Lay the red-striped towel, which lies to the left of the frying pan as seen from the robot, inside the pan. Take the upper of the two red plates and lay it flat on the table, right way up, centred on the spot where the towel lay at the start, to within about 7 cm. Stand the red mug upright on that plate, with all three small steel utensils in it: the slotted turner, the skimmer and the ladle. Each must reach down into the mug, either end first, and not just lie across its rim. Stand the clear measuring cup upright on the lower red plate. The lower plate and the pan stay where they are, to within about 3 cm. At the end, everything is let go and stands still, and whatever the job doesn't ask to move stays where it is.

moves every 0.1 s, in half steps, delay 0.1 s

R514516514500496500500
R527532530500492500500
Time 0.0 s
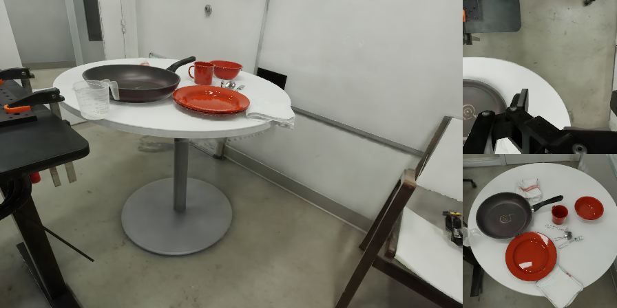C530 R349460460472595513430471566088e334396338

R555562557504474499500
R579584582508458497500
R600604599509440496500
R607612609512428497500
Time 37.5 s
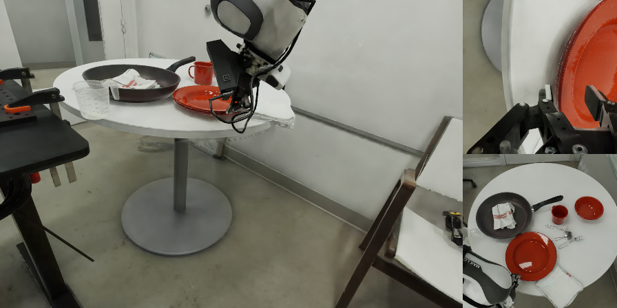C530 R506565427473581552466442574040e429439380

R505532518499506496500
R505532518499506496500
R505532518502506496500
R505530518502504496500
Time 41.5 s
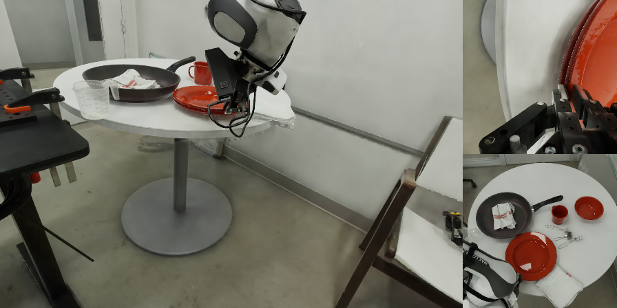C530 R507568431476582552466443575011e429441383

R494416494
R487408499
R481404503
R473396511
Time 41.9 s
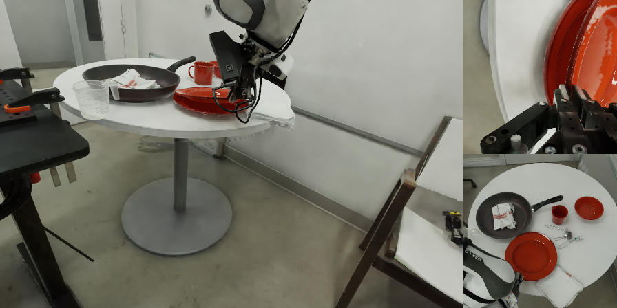C530 R509559431476582552466443575008e427436382

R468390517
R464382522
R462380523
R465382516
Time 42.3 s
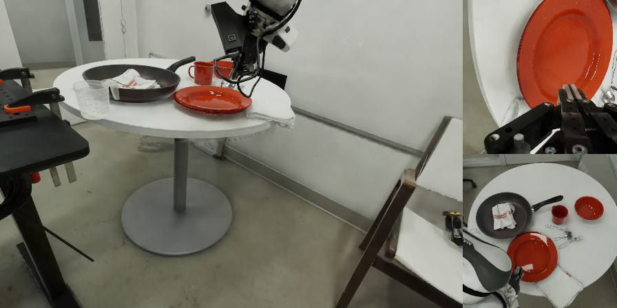C530 R508544434476582552466443575000e423428383

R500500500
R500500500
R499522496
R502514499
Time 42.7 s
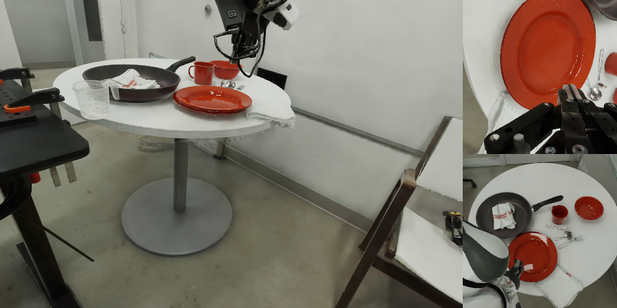C530 R507537436476582551466443575000e420423383

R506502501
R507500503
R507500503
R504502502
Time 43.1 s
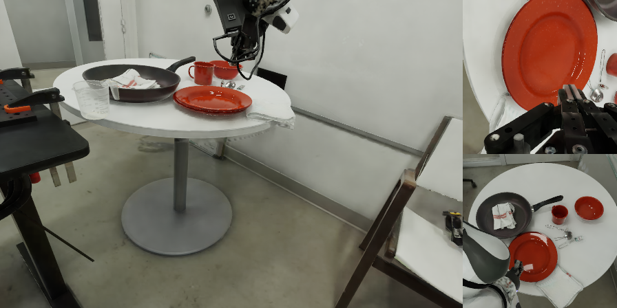C530 R507537436476582551466443575000e420423383

hold
hold
hold
hold
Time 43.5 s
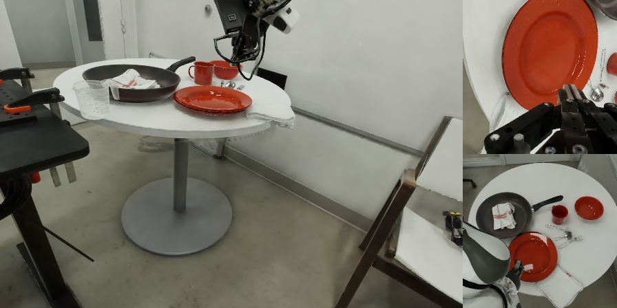C530 R507538436476582551466443575000e420424383

hold
hold
hold
R516504484502496499540
R533510466502492499540
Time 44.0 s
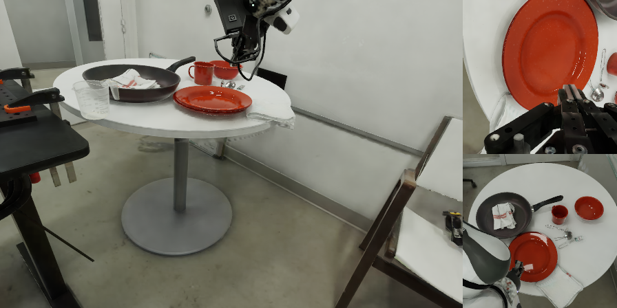C530 R507538436476582551466443575002e421425383

R554524444502486499540
R568538425503482501540
R570558429503478501540
R565572439502474499540
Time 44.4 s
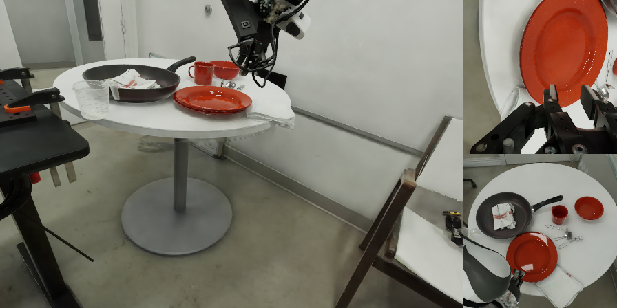C530 R514540429474582551461443572035e425431381

R547578466502478499531
R531578489501482502522
R515562504499488503512
R507544510499492503500
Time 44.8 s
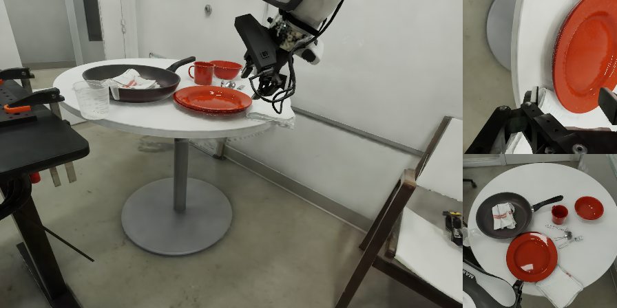C530 R520553423469582549454442568071e431446379

R504522509
R503506508
R502496503
R501494502
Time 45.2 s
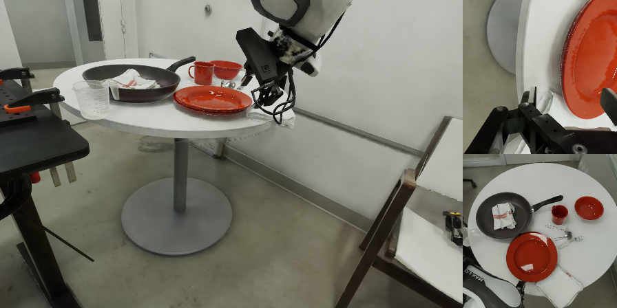C530 R520556424468582548454442567071e433451379

R498494501
R496496501
hold
hold
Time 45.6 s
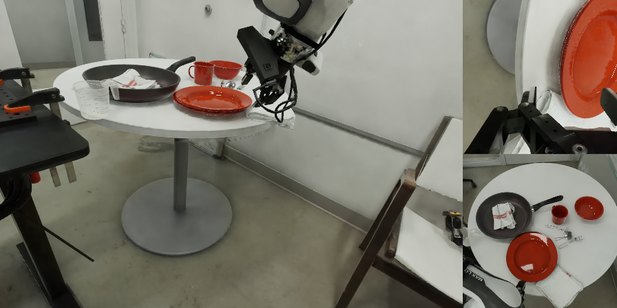C530 R520555424468582548453442567071e433451379

hold
hold
hold
hold
R489516512499502498470
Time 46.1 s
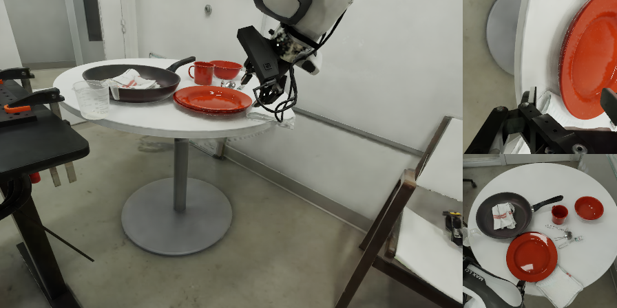C530 R520555425467582548453442567071e433452379

R479534526497502499470
R470550537497502499473
R469558540497504499483
R478546532499504498492
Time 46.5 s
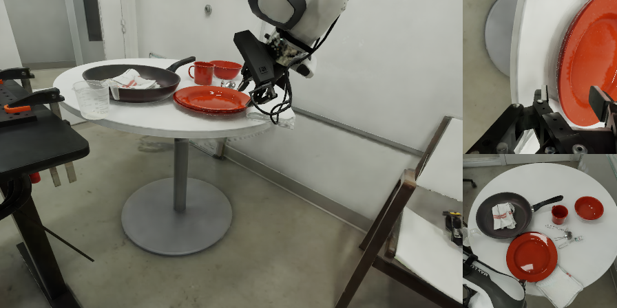C530 R517559428466582547453442566045e433452381

R484540523501506497500
R490532517501506497500
R493522512501506497500
R495522513502506496500
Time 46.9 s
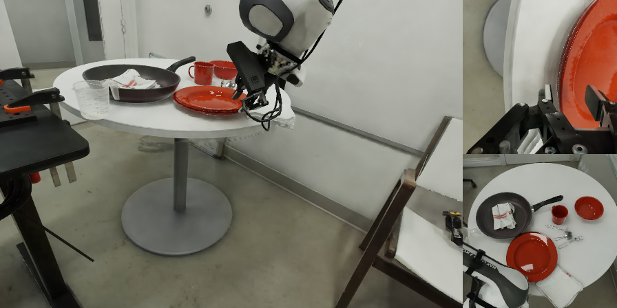C530 R514565431465582546453443567041e433454383

R496520515502506496500
R496522515502506496500
R496518515502506496500
R497518514502506496500
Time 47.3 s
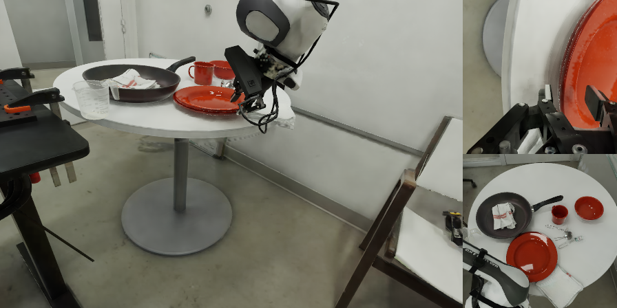C530 R513568433465582546453443567041e433455384

R497518514502506496500
R496518515502506496500
R496516512502506496500
R498512511502506496500
